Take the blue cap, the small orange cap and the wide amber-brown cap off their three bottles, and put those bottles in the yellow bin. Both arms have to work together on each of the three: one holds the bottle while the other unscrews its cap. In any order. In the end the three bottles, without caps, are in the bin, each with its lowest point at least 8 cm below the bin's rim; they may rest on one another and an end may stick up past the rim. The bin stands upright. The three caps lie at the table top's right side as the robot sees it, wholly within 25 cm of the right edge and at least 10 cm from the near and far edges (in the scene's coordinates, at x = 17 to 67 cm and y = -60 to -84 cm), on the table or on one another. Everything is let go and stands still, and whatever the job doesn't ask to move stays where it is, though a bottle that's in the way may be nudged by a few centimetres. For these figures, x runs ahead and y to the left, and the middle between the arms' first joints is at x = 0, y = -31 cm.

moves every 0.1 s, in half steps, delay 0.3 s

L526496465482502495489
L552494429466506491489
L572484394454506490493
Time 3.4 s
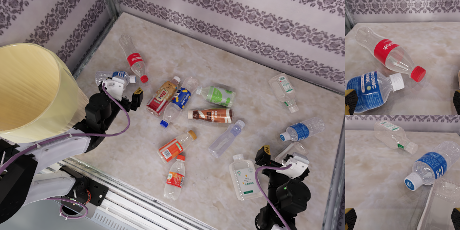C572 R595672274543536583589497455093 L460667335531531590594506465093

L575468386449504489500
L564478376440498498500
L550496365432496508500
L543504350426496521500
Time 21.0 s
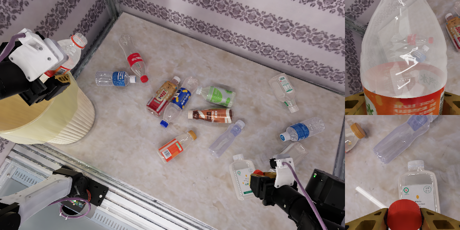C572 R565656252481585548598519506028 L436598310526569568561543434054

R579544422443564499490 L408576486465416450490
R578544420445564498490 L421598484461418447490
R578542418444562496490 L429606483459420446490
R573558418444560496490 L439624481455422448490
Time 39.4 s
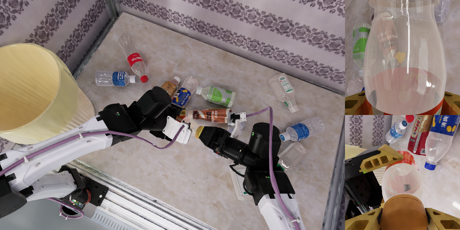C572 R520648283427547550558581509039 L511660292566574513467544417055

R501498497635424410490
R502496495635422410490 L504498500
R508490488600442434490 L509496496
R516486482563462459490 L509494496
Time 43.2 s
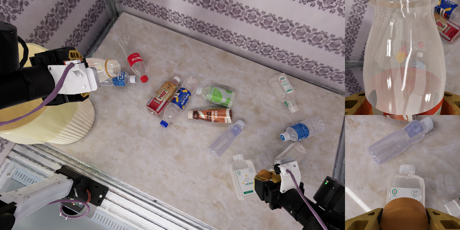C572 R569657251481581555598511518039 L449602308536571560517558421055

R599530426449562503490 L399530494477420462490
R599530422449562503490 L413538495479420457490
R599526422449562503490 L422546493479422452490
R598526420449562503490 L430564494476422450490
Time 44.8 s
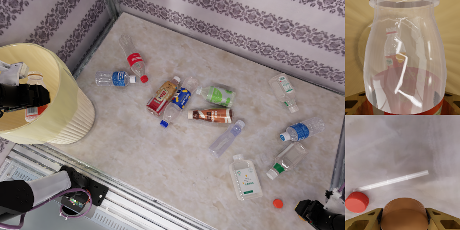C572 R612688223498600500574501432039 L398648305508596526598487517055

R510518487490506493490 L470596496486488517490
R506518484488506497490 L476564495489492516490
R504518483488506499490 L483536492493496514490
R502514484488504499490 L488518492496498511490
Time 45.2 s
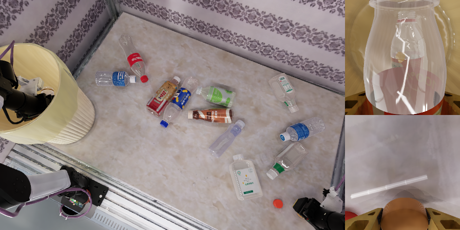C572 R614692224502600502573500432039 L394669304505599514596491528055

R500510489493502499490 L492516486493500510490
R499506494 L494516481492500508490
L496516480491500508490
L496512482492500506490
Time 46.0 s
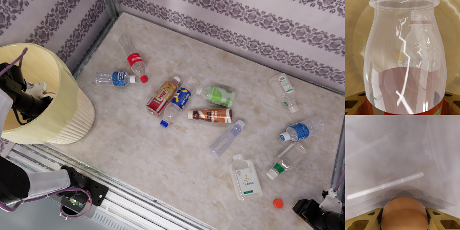C572 R615694222504600497571495430039 L392675304500599511595497530055

hold
hold
R498500501501500502530 L500498500502500499518
R498500501501500502530 L500498500502500499518
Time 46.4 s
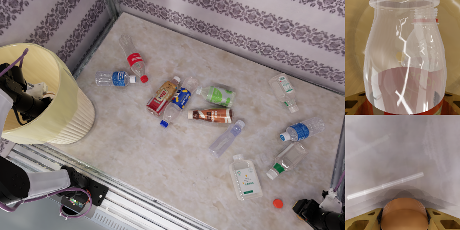C572 R615694222504600497571495430039 L391675303499599510595498530055

R498500501501500502526 L500498500502500499516
hold
hold
hold
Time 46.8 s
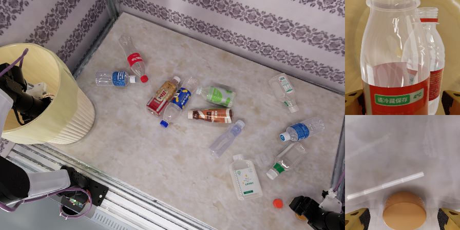C572 R615694222503600497571495430067 L391675303499599510595498530071

R498468501 L510444507511486500500
R498438501 L515388515522472501500
R500400500 L522338521532458499500
R503368501 L529314520538452497500
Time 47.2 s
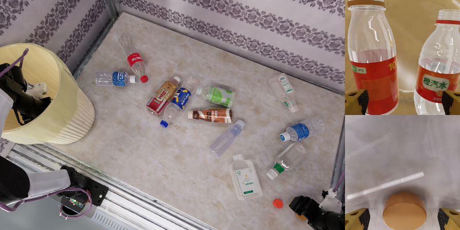C572 R615694222503600497571495430067 L391675303499599510595498531071

R497354499 L542324506535452489500
R488358492 L551338497531454482500
R478402485 L567346493532464479500
R474442481496498506500 L577348490537472479500
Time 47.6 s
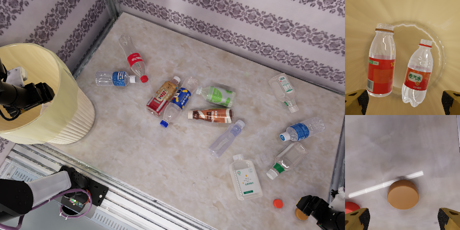C572 R617683223504600497571495430067 L391651309491595529589495546071

R474470481496498506500 L599360483536496488500
R484474488 L614372481533518496500
R490474493 L618408481523544512500
R493474494 L608436483516556526500
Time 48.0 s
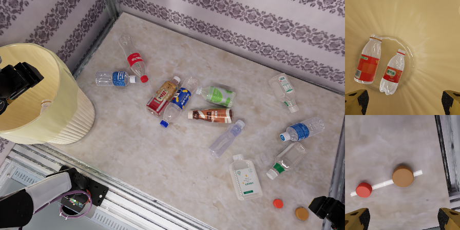C572 R617671223503600497571496430067 L400625311489588547580480556071

R497474497 L597470486508562538500
R500478500 L592484490509568544500
R502488499 L593498492508572549500
L599508496508574549500
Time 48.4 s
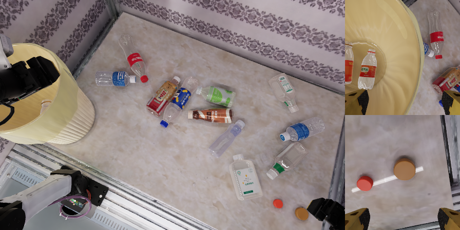C572 R615670222502600496571496430067 L425611308503580560594478525071

L610534498507570547492
L620558504505566546492
L628580514503554538495
L632584523507544530500
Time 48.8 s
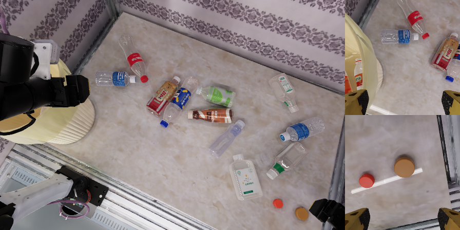C572 R615668222503600497572496431067 L442611304511580559599495488070

L634592526507532521500
L636594526508524514500
L635598524510516507500
L635604524510510502500
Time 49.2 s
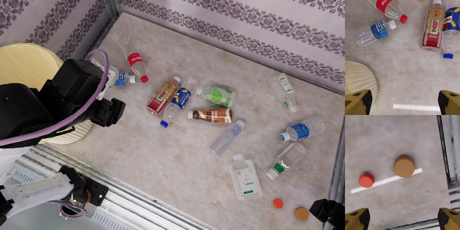C572 R615668222503600497572496431067 L464628300514586550588513454064

L632610527510502498500
L630614533510498493500
L621624543511494491500
L611628549510494489500
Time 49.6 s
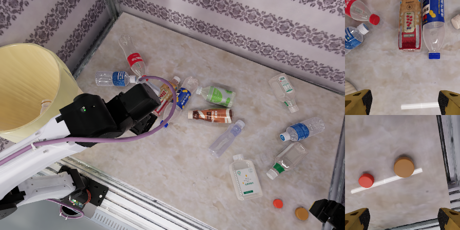C572 R615668222503600497572496431067 L483646299513587547581518444064

L586616563510494489500
L565604570510494489500
L545562557511496491500
L529532542509496492500
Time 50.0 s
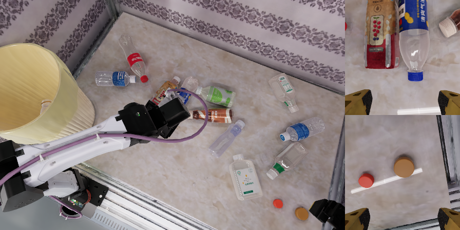C572 R615668222503600497572496431067 L497668303513588547581518444064

L519510529508498494500
L513510520507500497500
L508512518
L503512516
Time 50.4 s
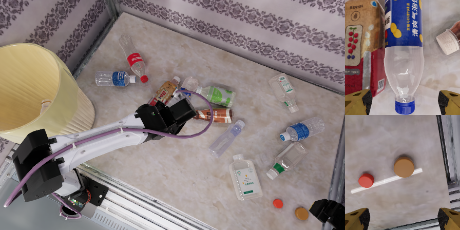C572 R615668222503600497572496431067 L501674307516586549582516445064

L502512514
L499512512
L497508508
L497504503
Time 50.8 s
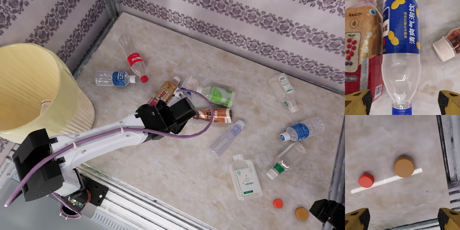C572 R615668222503600497572496431067 L503674309518585550582515445064

hold
hold
hold
hold
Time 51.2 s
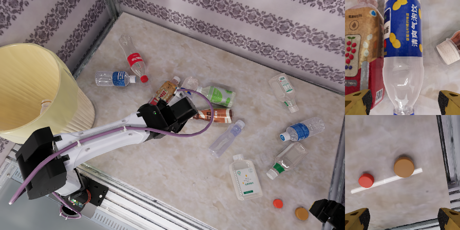C572 R615668222503600497572496431067 L503676310517584551582517446064

L501510508499498498500
L505520517
L506530524
L508536523
L511536521
L515532520
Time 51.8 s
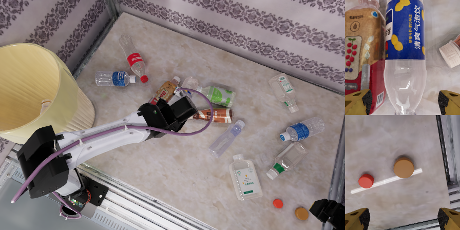C572 R615668222503600497572496431067 L502677311516584552583517447064

L517532519499502494500
L515534520498502495500
L515536520498502495500
L517536519498502495500
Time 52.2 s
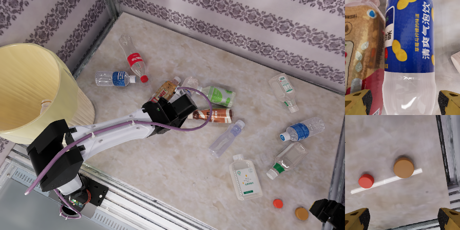C572 R615668222503600497572496431067 L503684316515584552583518447064

L517524510498504495500
L516512502497504493500
L514502498497504493500
L511502495495504493500
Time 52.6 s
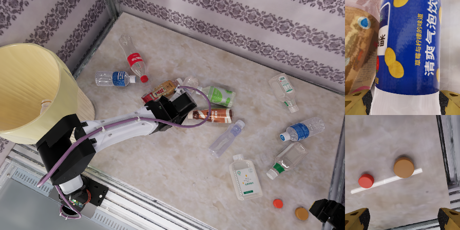C572 R615668222503600497572496431067 L503689319514584553583519448064

L510502493496504495500
L510502493494504496500
L510502493494504496500
L508502494497502497500
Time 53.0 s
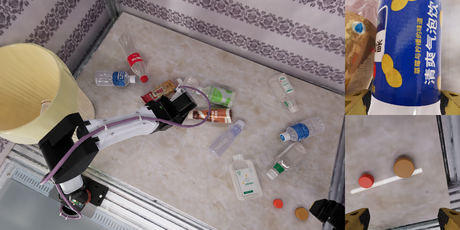C572 R615668222503600497572496431067 L504689320515583553583518448064

L505500498
L504500498
hold
hold
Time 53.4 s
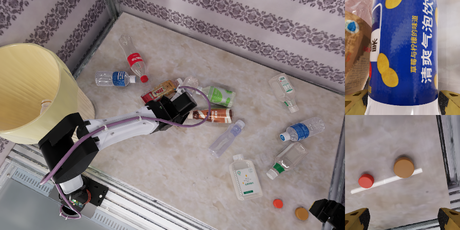C572 R615668222503600497572496431067 L504690319517584552583516447064

hold
L503498501500500500460
L503498501500500500460
L503498501500500500460
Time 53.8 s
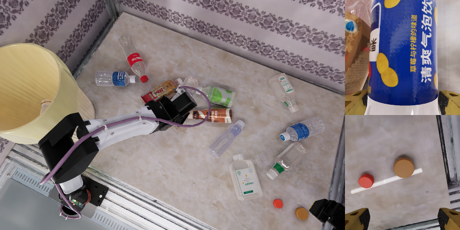C572 R615668222503600497572496431067 L505690319517584551583516446064

L503498501499500498460
L503498501499500498460
R457478526516512491513 L498468495
R411456550533522481513 L495438489
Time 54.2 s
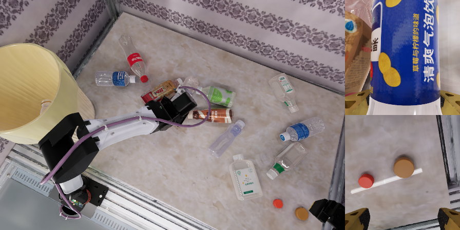C572 R615668222503600497572496431067 L505690319517584551583516446058

R373430573554530479507 L489386479
R364404593572536479500 L485338470501496497490
R371406594579540496500 L494320461498470475490
R372416596579540511500 L502326451493446455490
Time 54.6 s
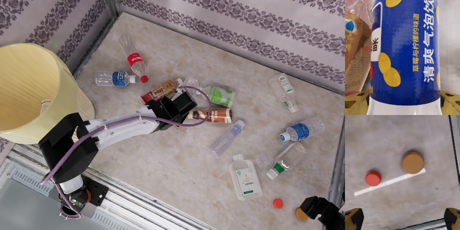C572 R603666225508600504569498428079 L504688318515586549582516446058

R368422597578536529500 L507376440485426446490
R364418599579532540500 L506420438476416441490
R368420602577528551500 L508442444473408438490
R370422607575522561500 L513444451472404431490
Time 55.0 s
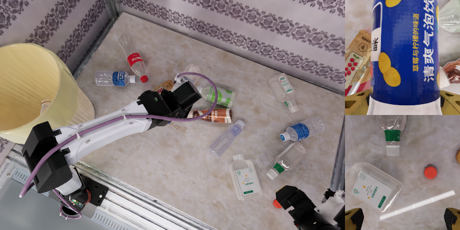C572 R581654238512592537560524423079 L508664315521583552592501461058

R383430606565516563500 L522434455475404428490
R391430605559510564500 L525434456474404426490
R397430604553506562500 L526432456472404425490
R398434606551500561500 L525434456468402427490
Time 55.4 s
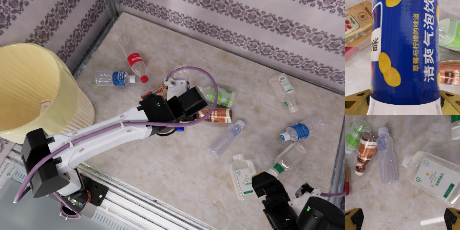C572 R562648248497581559547554430079 L510661310521583551597476499058

R396440607547494562500 L512444467476428445490
R393438606545490563500 L499456478485454465490
R390432603543486564500 L488470483492476482490
R387424602542480565500 L485472487498486490490
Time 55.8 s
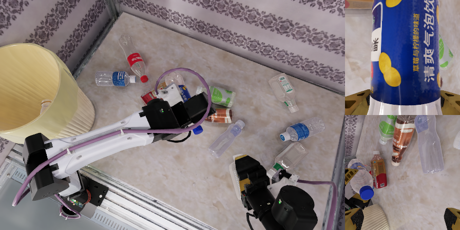C572 R547647261478567571527574439079 L516656305526582551575450543058

R417422574537484549500 L486472489499492494490
R448422545534490533500 L486472489500496496490
R469420520530494519500 L488472488
R478432510525494513500 L492472491
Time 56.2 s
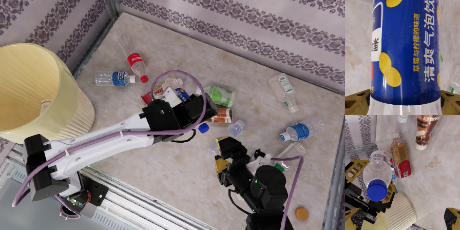C572 R531648276456551574506584446079 L516655304526582551562446556058

R480444504521494508500 L493480494
R480450504520494506500 L496494500
R484454503518496505500
R490462502514498503500 L499504503
